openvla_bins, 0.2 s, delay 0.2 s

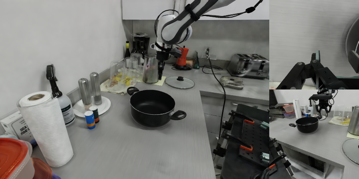R 161 -79 829, -2 89 46, -25 44 -86, 55. Camera 492, 1 -88 -48

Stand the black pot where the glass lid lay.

117 132 116 128 121 123 143
